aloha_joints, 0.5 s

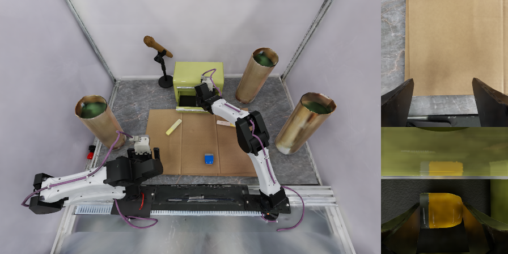R joints 35 138 110 -15 27 21, 535 -6 52, 80 2 -61, 3 -100 0, 54. L joints -70 38 36 -69 -48 -67, 137 232 122, 76 5 -65, 8 -100 1, 75. Camera -98 6 853, 49 7 -87, 8 -100 -3
[-1.230, 0.670, 0.627, -1.212, -0.834, -1.168, 0.88, 0.603, 2.408, 1.927, -0.259, 0.469, 0.369, 0.64]

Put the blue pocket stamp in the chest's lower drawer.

[-1.330, 1.021, 0.711, -1.016, -0.859, -1.305, 0.89, 0.604, 2.401, 1.925, -0.266, 0.470, 0.370, 0.78]
